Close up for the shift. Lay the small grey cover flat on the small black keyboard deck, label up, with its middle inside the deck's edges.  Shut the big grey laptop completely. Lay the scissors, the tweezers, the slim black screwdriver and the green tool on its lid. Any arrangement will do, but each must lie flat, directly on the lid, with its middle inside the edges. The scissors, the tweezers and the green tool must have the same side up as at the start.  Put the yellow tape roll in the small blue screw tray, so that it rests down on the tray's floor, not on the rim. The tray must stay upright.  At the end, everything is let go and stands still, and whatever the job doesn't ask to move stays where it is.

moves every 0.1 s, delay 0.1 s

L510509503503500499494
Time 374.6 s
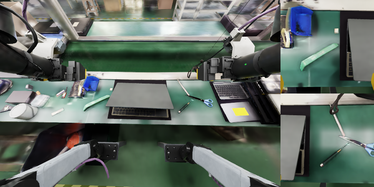C563 R567568303499589546600502499093 L430567304501589546600499500093

L521517506506499498494
L540534501508502497487
L553538498512503496490
L558542496513504494484
L559542500514503492489
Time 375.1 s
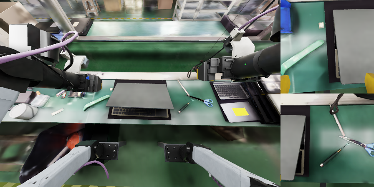C563 R567568303499589546600502499093 L445584301508589545600496491076

L558544501512502491484
L559546501509503491489
L549538501507501492488
L539531503506500494493
L525523504503498496500
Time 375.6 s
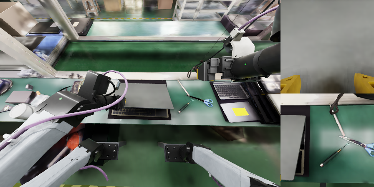C563 R567568303499589546600502499093 L468608295519588544597490478053

L516522502500498499500
L507524499496498502500
L503529494493499505500
L500535491489500507500
L498538490487500509500
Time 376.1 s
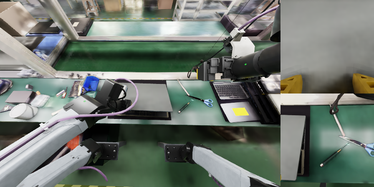C563 R567568303499589546600502499093 L474618293519590540597490477051

L498534492488500509500
L498530493489500508500
L498524495491500507500
L498519497492499506500
L499514498494499505500
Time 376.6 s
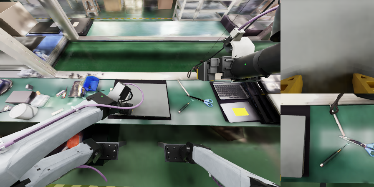C563 R567568303499589546600502499093 L474631291510597524597496477051

L500509499496499504500
L501505501497499503500
L501506502497499503500
L500508501496500504500
L499511499495500504500
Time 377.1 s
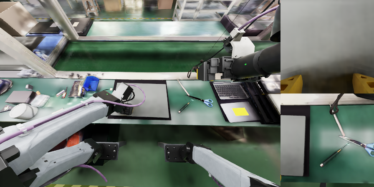C563 R567568303499589546600502499093 L474634291506598520597498477051

L498511496494500504500
L498511494495500503500
L497511493495500503500
L497511492495500503500
L497510492495500503500
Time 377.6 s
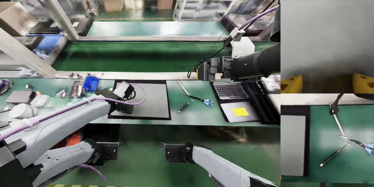C563 R567568303499589546600502499093 L474634292505598520597500478051

L497510492495500503500
L497510492494500502500
L497510492495500502500
L497510492495500502500
L496510492495500503500
L496510492495500503500
L496510492495500503500
L497510492494500502500
L497494492501501498500
L497478492508502494500
L492459492517507492500
L489442497525513491500
L468457504520521503500
L447481508511525517500
L431507509498529528500
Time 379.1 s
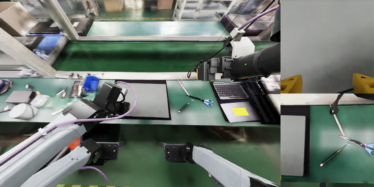C563 R567568303499589546600502499093 L469618294516588545595499468051

L430517506491534532500
L434520506484539529500
L438516510481542524500
L440514515480542517500
L441517516479541511500
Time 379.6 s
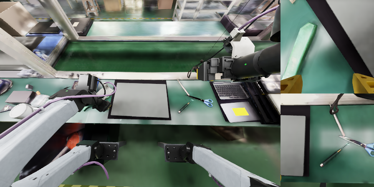C563 R567568303499589546600502499093 L438625300495596529577522440051

L453517511481535505500
L465515507484529501500
L485507500490522498500
L498501497493515497500
L505497494495509496500
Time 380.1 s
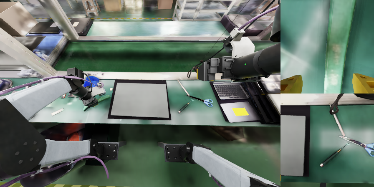C563 R567568303499589546600502499093 L420632306493599513553515416051

L506497494496505496500
L506497494496503496500
L506498494496502496500
L505498494496502496500
L504500495497501497500
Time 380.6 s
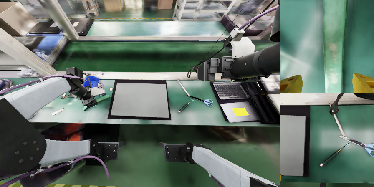C563 R567568303499589546600502499093 L420632306495599512548513413051

L502501495497500498500
L501501497
hold
hold
hold
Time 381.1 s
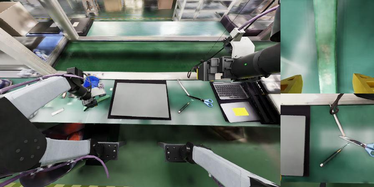C563 R567568303499589546600502499093 L421632304497600509547509412051

hold
L498508502498500500500
L498517502494500499500
L498521502493500498500
L498519502494500498500
L499512502497500499500
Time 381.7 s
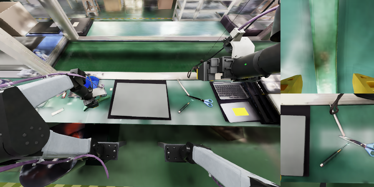C563 R567568303499589546600502499093 L421636304499600503548503412051

L499508503498501500500
L500505503
L500503503
L500501502
L500500502
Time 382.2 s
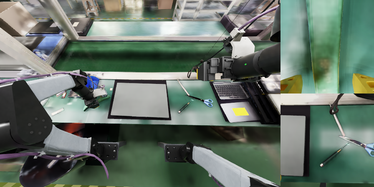C563 R567568303499589546600502499093 L421639304500600499548499412051

L500500502501501500460
L500501502501501500460
L500501502501501500469
L500501501500501500480
L500501501500500500480
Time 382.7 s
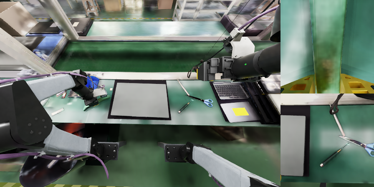C563 R567568303499589546600502499093 L421639304500600499548499412022

L500500501501500500480
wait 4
L501483500507496502490
L501467499513492503490
L517450501519482502490
L532439502523472500490
L550455503515464494490
L560475499506458487490
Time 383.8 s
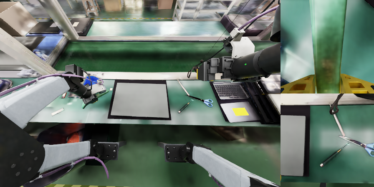C563 R567568303499589546600502499093 L426624307496598520558519421022

L562493497496452484490
L561496499494449484490
L561497504493448486490
L560499505492448487490
L552507504490454491490
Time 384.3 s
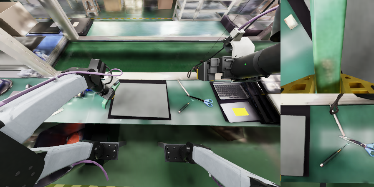C563 R567568303499589546600502499093 L452621310503598519589506455022

L545513504488459495490
L527520501488470499490
L514522499488478502490
L504518496490486503490
L501513497492491503490
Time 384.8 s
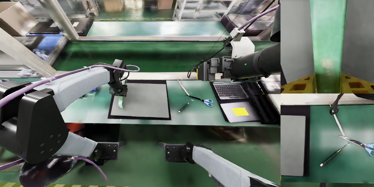C563 R567568303499589546600502499093 L467629312502600506599498489022

L500508497495494503490
L499505496496496503490
L499502496497497502490
L499501496497497502490
L499501496497497502490
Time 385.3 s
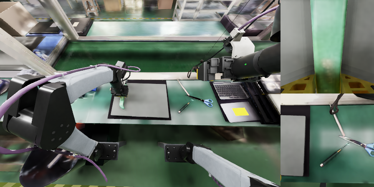C563 R567568303499589546600502499093 L467633312501600502600499493022

L499501496497497502490
L499501496498497502519
L499501496498497502519
L499500496498498502516
L499500496
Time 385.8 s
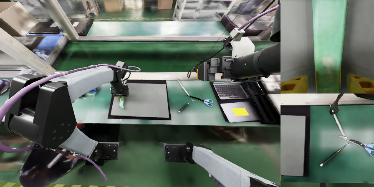C563 R567568303499589546600502499093 L467633312501600501600499496039

L499499498
hold
hold
hold
hold
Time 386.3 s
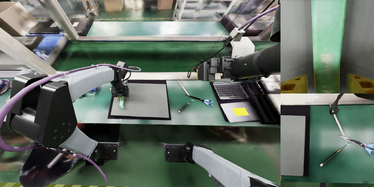C563 R567568303499589546600502499093 L467633311500600499600500496039

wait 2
L499484499506503498500
L499467498511505497500
L486448494516510496505
L472434488519516497505
L448438483517521501510
L428449482513524506508
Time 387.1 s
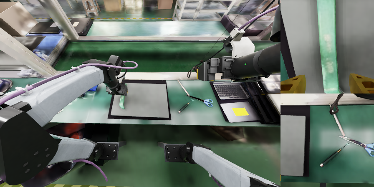C563 R567568303499589546600502499093 L466620311504599512599497489043

L415469488503526511505
L412483495496530513500
L414494507491534511500
L415499518489536508500
L418512525487539504500
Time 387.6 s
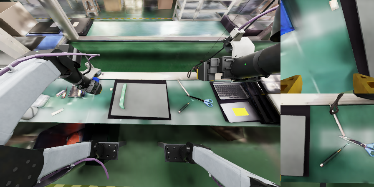C563 R567568303499589546600502499093 L429606311498599516594508466051

L422520528486540501500
L430531532488539498500
L438537534490537496500
L454533528493530496500
L466527521496524497500
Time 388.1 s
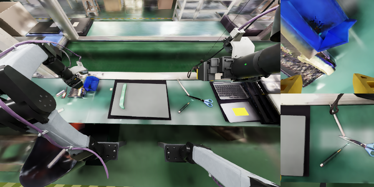C563 R567568303499589546600502499093 L397617326500600501574500433051

L483512507498516497500
L493502499499510498500
L497499494499506498500
L498499494499504498500
L498499495499502498500
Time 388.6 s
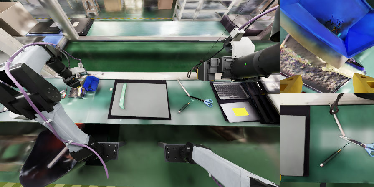C563 R567568303499589546600502499093 L391623331501600498562498422051

L498499495
L498500496
L499501497
hold
L502500500
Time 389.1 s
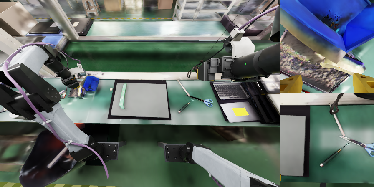C563 R567568303499589546600502499093 L390622330502600497561497421051

L502501500
L502501501
L502501501
hold
hold
hold
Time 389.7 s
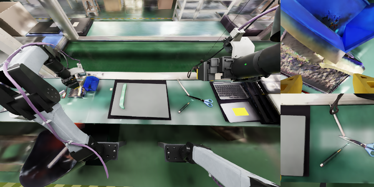C563 R567568303499589546600502499093 L390622330503600497561496421051

hold
L501510499498500499500
L502520498496500498500
L502527498494500497500
L502532498493500496500
L501524499495500497500
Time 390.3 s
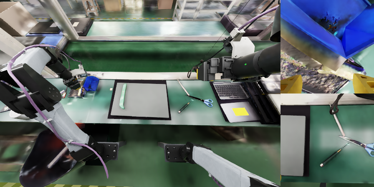C563 R567568303499589546600502499093 L391627329505600494561492421051

L500512501
L499502502501500500494
L499498503502500501494
L499499503501500501488
L499499502501500501488
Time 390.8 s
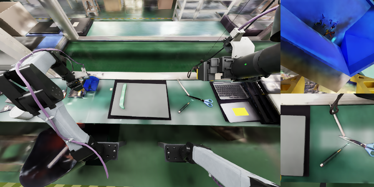C563 R567568303499589546600502499093 L391632328508599490560487421044

L499498502501500501488
L499498502501500501488
L499499502501500501488
L499499502501500501488
L499499502501500501488
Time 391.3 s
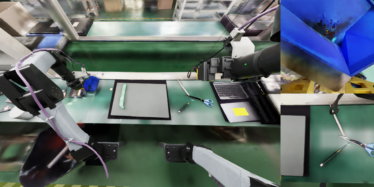C563 R567568303499589546600502499093 L391632329508599490560487421025

L499499502501500501488
L499499502501500501494
L499499502501500501494
L499499502501500501494
L499499502501500501504
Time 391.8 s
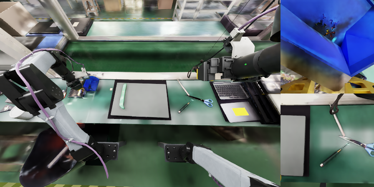C563 R567568303499589546600502499093 L391632329508599490560487421024

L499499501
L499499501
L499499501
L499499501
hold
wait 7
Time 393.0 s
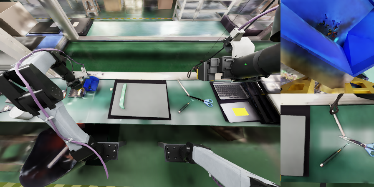C563 R567568303499589546600502499093 L391632329507599491560489421024

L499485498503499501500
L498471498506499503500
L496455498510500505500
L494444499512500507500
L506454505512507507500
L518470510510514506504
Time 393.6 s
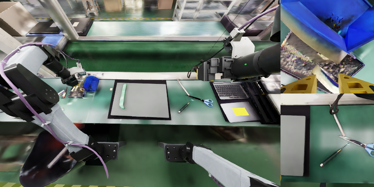C563 R567568303499589546600502499093 L390619331500600503561502421019

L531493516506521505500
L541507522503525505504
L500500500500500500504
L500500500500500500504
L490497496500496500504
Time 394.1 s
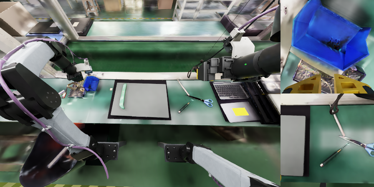C563 R567568303499589546600502499093 L400616335497599511546511412009

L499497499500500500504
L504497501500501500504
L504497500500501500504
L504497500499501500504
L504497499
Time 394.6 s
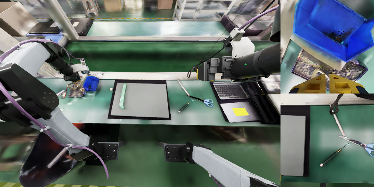C563 R567568303499589546600502499093 L397616335497599512548512413000

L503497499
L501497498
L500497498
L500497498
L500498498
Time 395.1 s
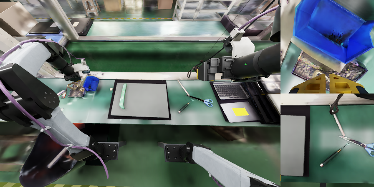C563 R567568303499589546600502499093 L398616335497599511548512413000

L500499498
hold
hold
hold
hold
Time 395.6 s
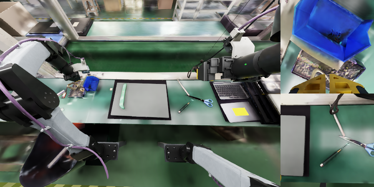C563 R567568303499589546600502499093 L398615334497599511548511413000

hold
L488504496496496498535
L476508492492491496535
L466517492490489495540
L459532487488486494522
L466542484487488493512
L474542486488490494500
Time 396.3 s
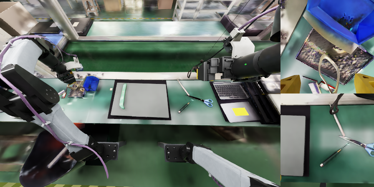C563 R567568303499589546600502499093 L387615334497600507556508417055

L486531490492494495500
L493522493494496496500
L498516494495498497500
L498515495496498497500
L498516495496498497500
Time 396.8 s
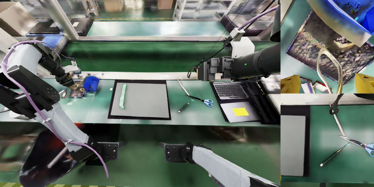C563 R567568303499589546600502499093 L383620333500600502560502420056

L499517494495498497500
L499515495496498497500
L499511496497498498500
L499504498
hold
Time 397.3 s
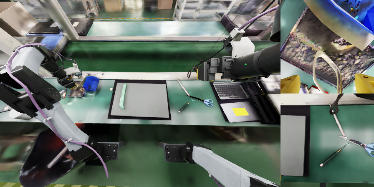C563 R567568303499589546600502499093 L382624332502600499561498421056

hold
hold
L501509499499498499500
L501519499497495498500
L501525499496496497500
L501530499495497497500
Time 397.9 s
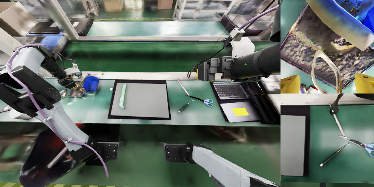C563 R567568303499589546600502499093 L382625331503600497563496423056

L500525499497498497500
L500518501498499498500
L499513502
L499512503
L499508503
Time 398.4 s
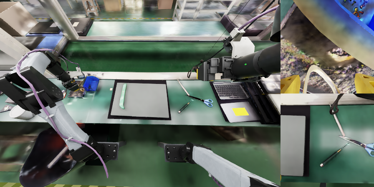C563 R567568303499589546600502499093 L383633330506599491565489424056

L499506504
L499505504501500500495
L499505504501500500495
L499505504501500500492
L499504504502500500492
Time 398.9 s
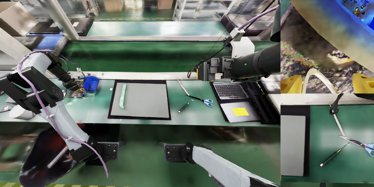C563 R567568303499589546600502499093 L383634330507599491565488425050

L498502504502500501492
L498501504502500501492
L499501502501500500492
L500501501501500500492
L500501500501500500492
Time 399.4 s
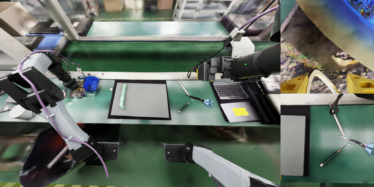C563 R567568303499589546600502499093 L382634331506599492565490425037

L501501500501500500495
L501501500500500500495
L500501500500500500506
hold
hold
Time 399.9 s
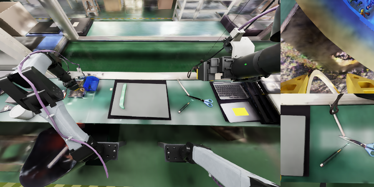C563 R567568303499589546600502499093 L382634331506599492565490425037

hold
L501488500503500501500
L500475500505500502500
L500461501508499504500
L500446501510499506500
L498433503513494510500
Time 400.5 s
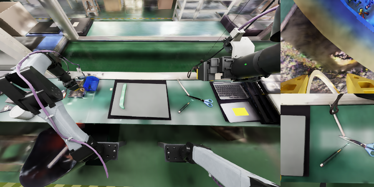C563 R567568303499589546600502499093 L382633330505600493565492425037

L497426506516489513500
L509439509514478515500
L521455511511470517500
L533473515511462517500
L539482519513457518500
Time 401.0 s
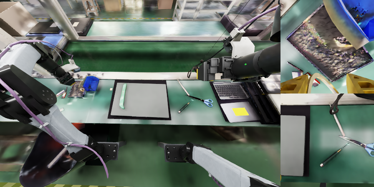C563 R567568303499589546600502499093 L384617331493600506577509437037

L538483520518453519500
L533480521522452520500
L528479519524457518500
L525480518524462516500
L513488514517473513500
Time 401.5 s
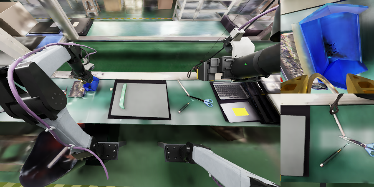C563 R567568303499589546600502499093 L405621336475597506594526478037

L503494512511481510500
L495491509508489508500
L492491507505493507500
L493491505503496506500
L494491505503498506500
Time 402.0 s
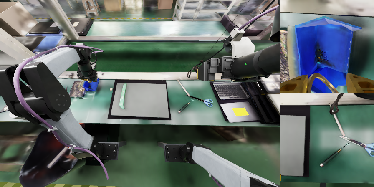C563 R567568303499589546600502499093 L410622338466594509594534502037

L495491505502498506500
L495491505502499506500
L495491504502499505500
L496492504502500503500
L499493504
